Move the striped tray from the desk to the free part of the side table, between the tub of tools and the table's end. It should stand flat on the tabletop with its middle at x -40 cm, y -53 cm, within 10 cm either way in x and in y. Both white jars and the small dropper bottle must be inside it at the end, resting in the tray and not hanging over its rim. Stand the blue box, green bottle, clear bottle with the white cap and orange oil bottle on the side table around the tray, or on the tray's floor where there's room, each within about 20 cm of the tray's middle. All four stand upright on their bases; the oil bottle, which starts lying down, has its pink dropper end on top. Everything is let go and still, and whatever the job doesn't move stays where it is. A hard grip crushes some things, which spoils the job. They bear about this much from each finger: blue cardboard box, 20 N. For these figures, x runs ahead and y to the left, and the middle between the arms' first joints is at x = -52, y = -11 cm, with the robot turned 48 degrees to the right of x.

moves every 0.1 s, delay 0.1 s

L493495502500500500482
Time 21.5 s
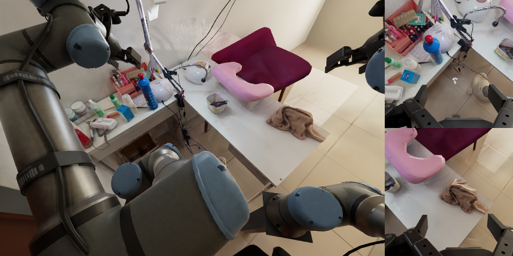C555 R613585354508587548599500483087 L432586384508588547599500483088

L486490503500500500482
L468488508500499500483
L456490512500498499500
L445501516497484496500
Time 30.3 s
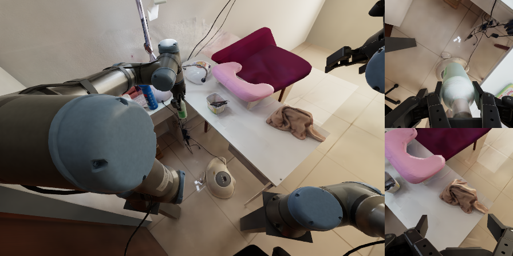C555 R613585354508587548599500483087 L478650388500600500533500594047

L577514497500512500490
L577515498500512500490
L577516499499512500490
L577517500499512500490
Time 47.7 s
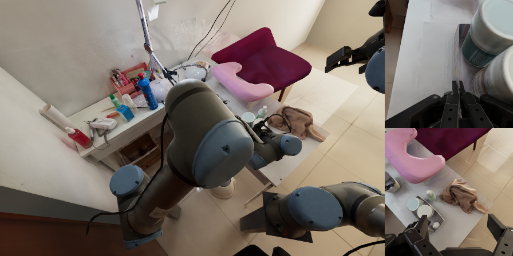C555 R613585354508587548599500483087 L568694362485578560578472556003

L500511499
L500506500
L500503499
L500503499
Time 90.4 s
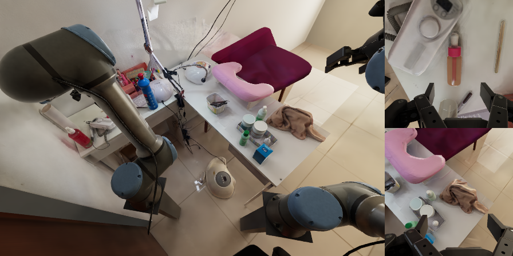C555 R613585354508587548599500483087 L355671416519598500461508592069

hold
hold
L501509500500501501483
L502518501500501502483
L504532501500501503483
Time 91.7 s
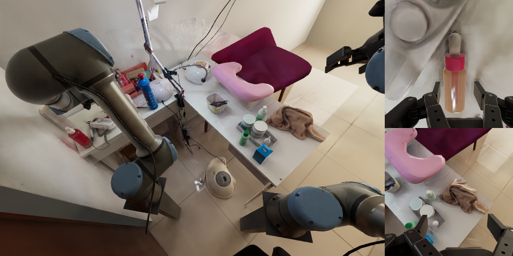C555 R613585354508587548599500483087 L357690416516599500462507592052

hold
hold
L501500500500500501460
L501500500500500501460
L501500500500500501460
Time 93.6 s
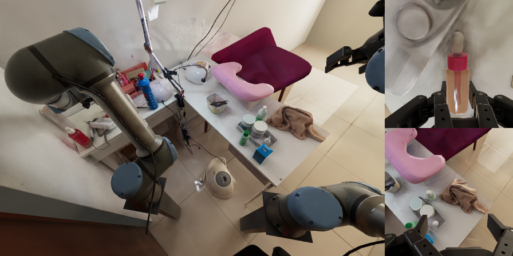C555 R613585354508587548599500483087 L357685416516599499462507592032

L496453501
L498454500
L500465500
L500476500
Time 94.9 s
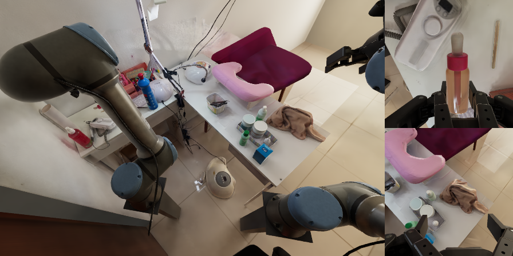C555 R613585354508587548599500483087 L356665416516599499462507592032

L533466485
L549470478501513508490
L556479475502526516490
L566493472503536522490
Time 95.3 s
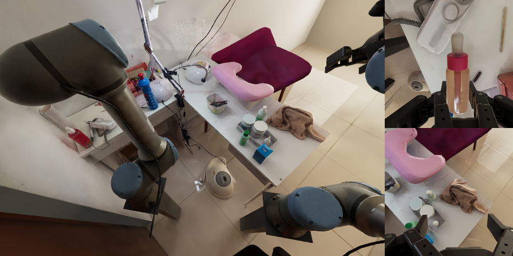C555 R613585354508587548599500483087 L369655410510599499469504595032

L568500471503535522490
L572506471503535521490
L573506472503535521490
L574507475503536521490
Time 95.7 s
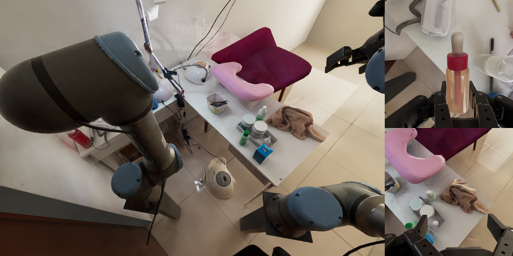C555 R613585354508587548599500483087 L397655398480598505519498598032

L574508478503536522490
L575509483508535518490
L577510485513534514490
L579511488518534510490
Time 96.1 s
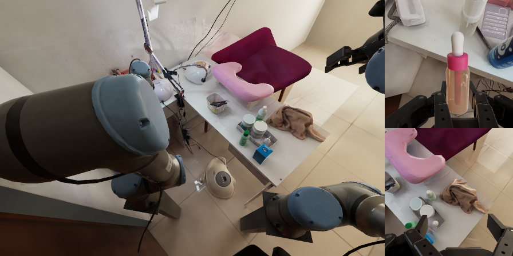C555 R613585354508587548599500483087 L421657392465591523555500583032

L580511490520534509490
L580511493521534507490
L580512494520534507490
L581513496520535507490
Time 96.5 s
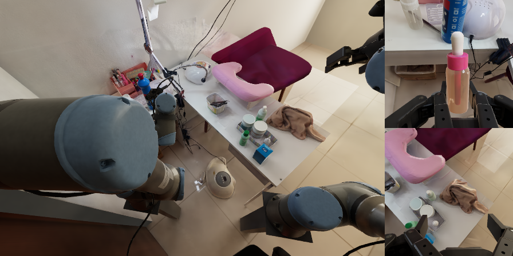C555 R613585354508587548599500483087 L449661389473576559585490551032

L581514496520534508490
L581515497520534507490
L581516496520534507490
L580516497520535507490
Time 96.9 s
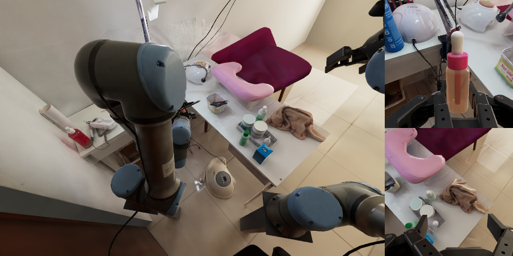C555 R613585354508587548599500483087 L479665389498556583599491508032

L581516496520534507490
L581518496520534501490
L581520495518534494490
L575524496516533491490
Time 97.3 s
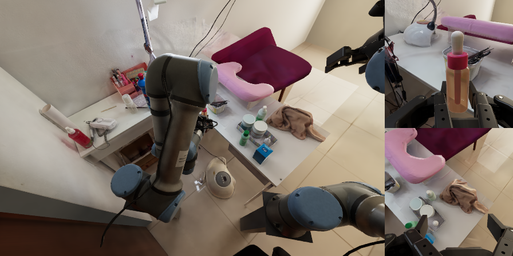C555 R613585354508587548599500483087 L508671388533534588594499465032

L571526497515532491490
L558530500511521494490
L549533502506512496490
L533532502502503499490
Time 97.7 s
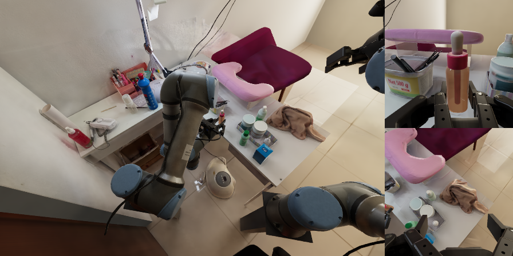C555 R613585354508587548599500483087 L533681388564515575576500435032

L523530503
L510523501
L505518500
L500510499
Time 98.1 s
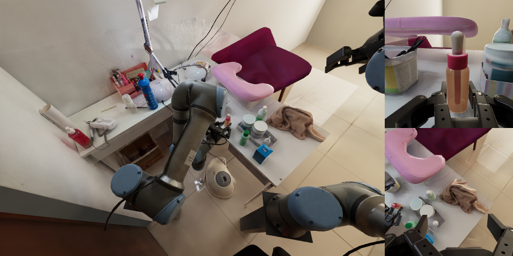C555 R613585354508587548599500483087 L540691389566514574575500434032

L500505499
hold
hold
L500500499499500500519
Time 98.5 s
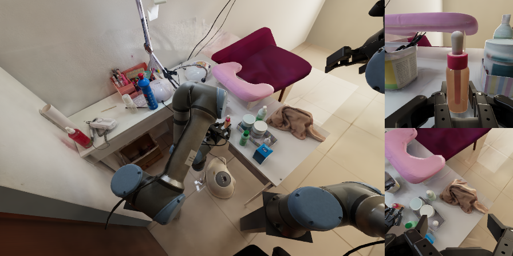C555 R613585354508587548599500483087 L540692389566514574575500434032

L500500499499500500519
L500500499500500500519
L501499500500500500514
hold
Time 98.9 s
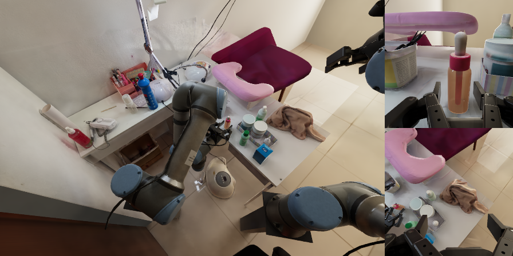C555 R613585354508587548599500483087 L540692388566514574575500434051

hold
hold
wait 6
L495499495
L491498489
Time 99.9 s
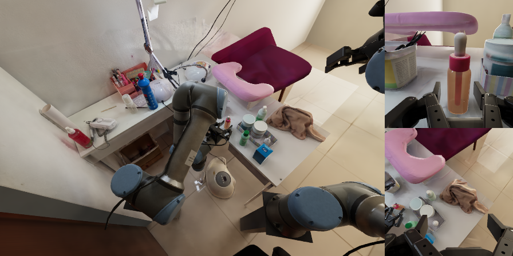C555 R613585354508587548599500483087 L540692388566514574575500434051

L482495480
L478494476
L475489474
L477484475
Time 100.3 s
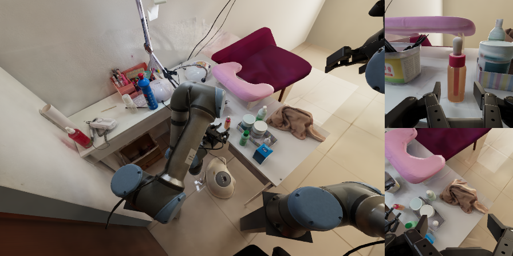C555 R613585354508587548599500483087 L534689381566514574575500434051

L482486481
L487490487
L494496494
L497499497
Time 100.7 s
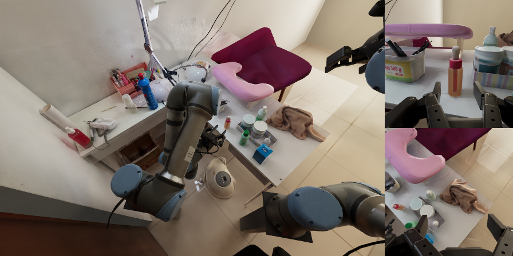C555 R613585354508587548599500483087 L528684375566514574575500434051

hold
hold
hold
hold
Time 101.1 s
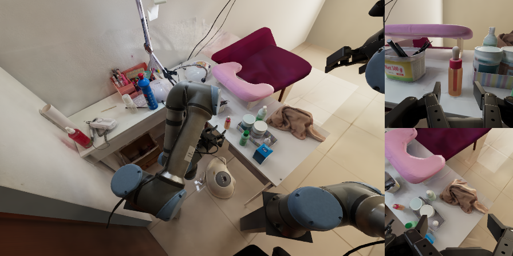C555 R613585354508587548599500483087 L528684374566514574575500434051

hold
hold
hold
hold
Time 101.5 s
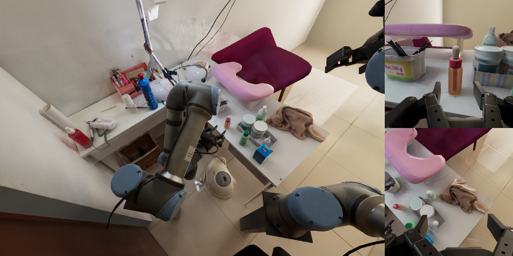C555 R613585354508587548599500483087 L528684374566514574575500434051

hold
hold
hold
hold
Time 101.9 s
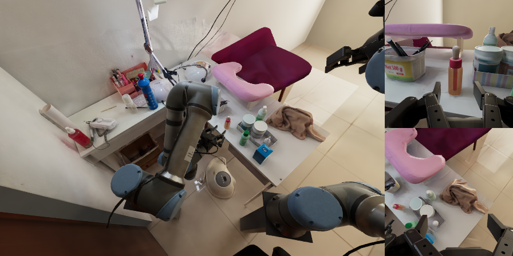C555 R613585354508587548599500483087 L528684374566514574575500434051

done
